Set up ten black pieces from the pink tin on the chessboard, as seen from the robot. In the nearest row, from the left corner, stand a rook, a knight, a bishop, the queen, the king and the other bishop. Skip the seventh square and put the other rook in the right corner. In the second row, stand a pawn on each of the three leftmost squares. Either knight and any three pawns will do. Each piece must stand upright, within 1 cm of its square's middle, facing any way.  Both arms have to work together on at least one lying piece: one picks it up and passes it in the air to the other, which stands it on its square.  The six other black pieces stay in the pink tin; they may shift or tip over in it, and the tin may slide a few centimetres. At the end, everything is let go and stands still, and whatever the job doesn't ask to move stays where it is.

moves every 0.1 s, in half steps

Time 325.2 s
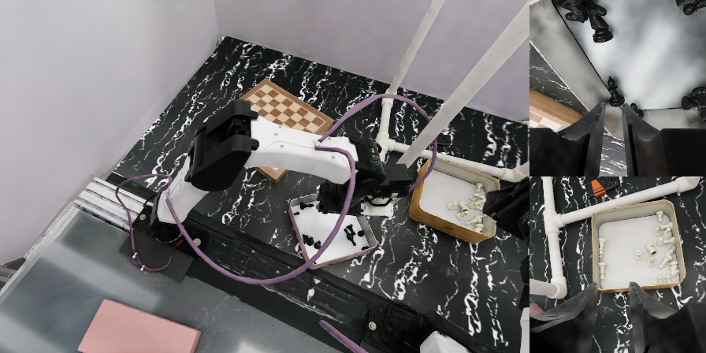C560 R612620309539541582586515451030 L538666324505598519485519403016

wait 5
L499506503
L501512506
L502526508503500501500
L502540510
L504548509
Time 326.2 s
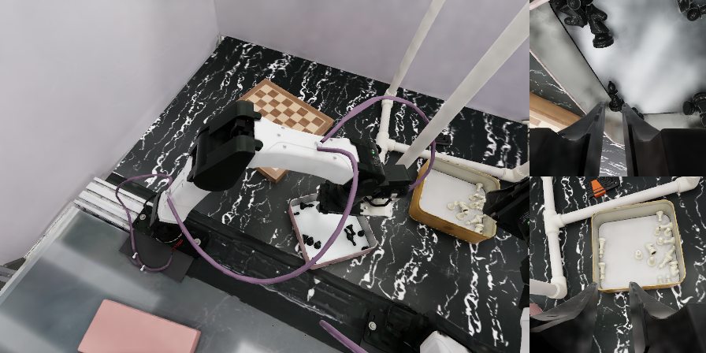C560 R612620309539541582586515451030 L538668325504598519486519403016

L502550508
L501540506
L500532509
L498528510
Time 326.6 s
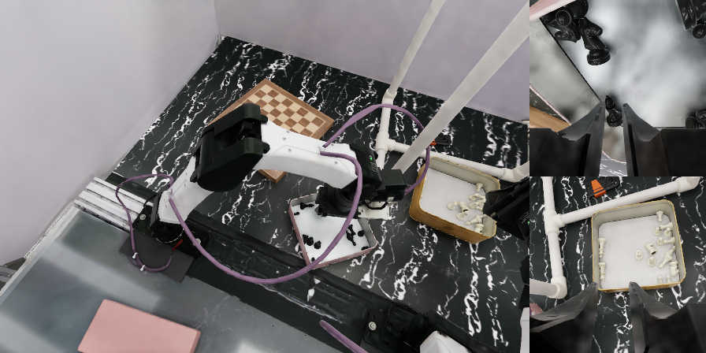C560 R612620309539541582586515451030 L538672325504598519486519403016

L492524512
L486518513
L489512510
L486508509
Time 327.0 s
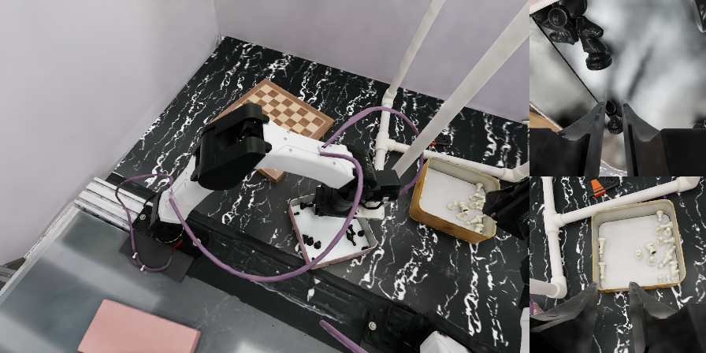C560 R611620308539541582586515451030 L536675326502598519486519403016

L485502507
L483500506
L489492505502502495500
L491492504
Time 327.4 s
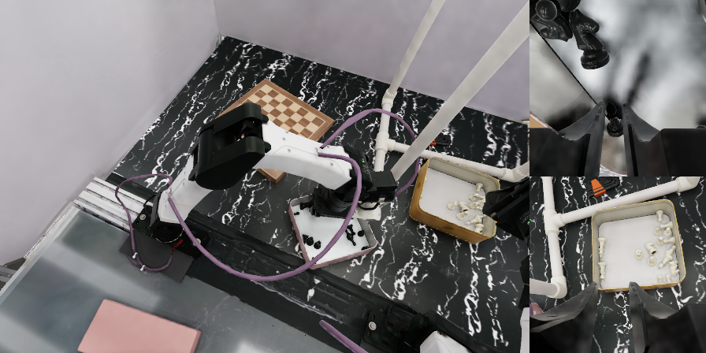C560 R611620308539541582586515451030 L535677327502598519485519403016

L494490505
L495492504
L495490504
L495492504
L495492504
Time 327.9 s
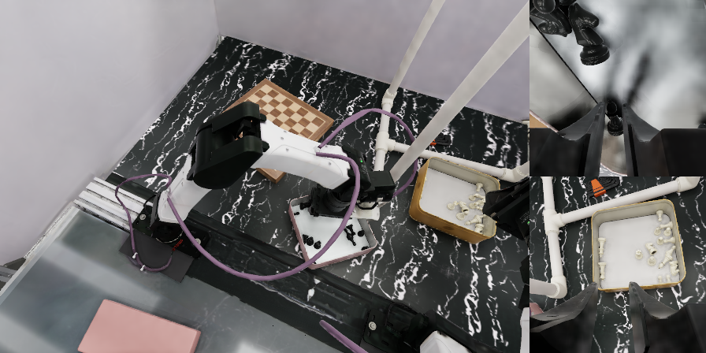C560 R611620308539541582586515451030 L534677327502598519485519403016

L499492503
L503492503
L503492503
L503496503
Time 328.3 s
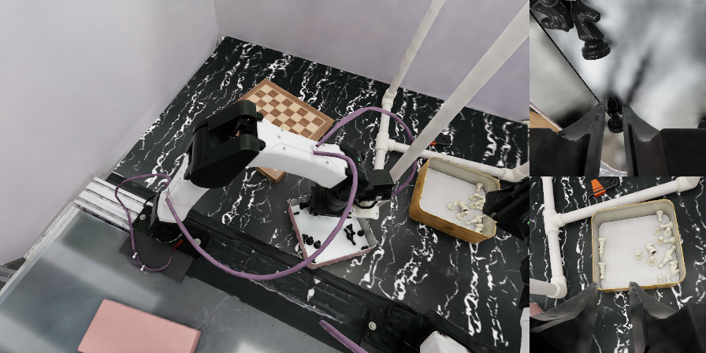C560 R611620308539541582586515451030 L534676327504598519485519403016

L503498501
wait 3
L501500502
L501502502
L500504500501500502500
L500504500
L500504500
L500504500501500502491
L500504500501500502492
